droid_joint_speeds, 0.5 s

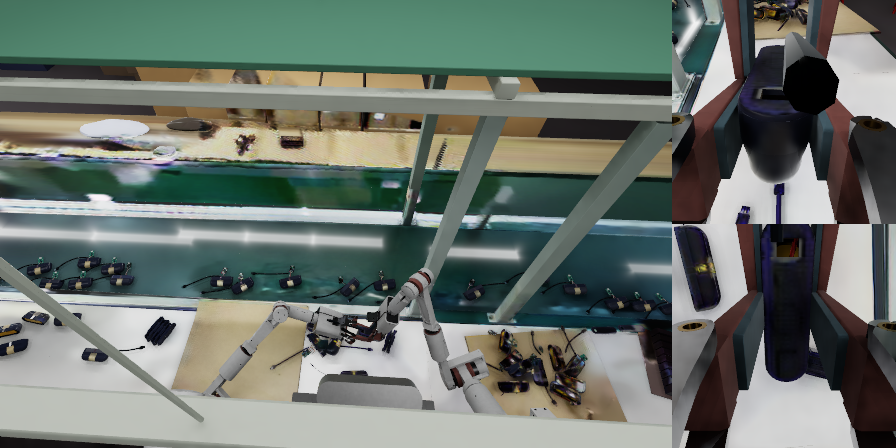R joints 142 -97 -112 -95 36 133 -37, 391 -57 159, 4 24 -97, 100 -9 2, 26. L joints -101 -83 128 -112 -66 68 50, 392 -44 134, -8 -93 -35, -100 9 0, 28. Camera -102 39 1289, 65 4 -76, 6 -100 0

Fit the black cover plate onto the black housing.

[0.01, 0.03, -0.03, 0.00, 0.06, -0.02, 0.05, 1.00, 0.00, 0.00, 0.00, 0.00, 0.00, 0.00, 0.00, 1.00]
